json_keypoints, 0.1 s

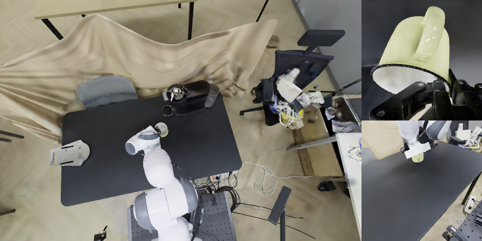R 656 56 111, 50 -34 -80, 33 93 -19, 11. Camera 312 -68 1258, 31 -5 -95, -15 -99 0
{"arm": {"points": [595.7, 96.2, 206.5, 650.9, 41.3, 113.9, 661.1, 70.0, 108.1]}}

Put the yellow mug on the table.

{"arm": {"points": [530.9, 89.4, 209.1, 591.7, 46.4, 114.5, 596.9, 65.4, 111.3]}}
